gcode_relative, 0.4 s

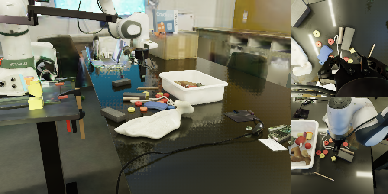R 578 93 116, 2 0 -100, 18 98 0, 64. Camera 195 -1127 463, 30 90 -33, 95 -31 0

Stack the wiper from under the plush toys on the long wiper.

G91 G1 X-3.0 Y2.8 Z-54.2 A-0.7 B0.0 C3.0 S70.5
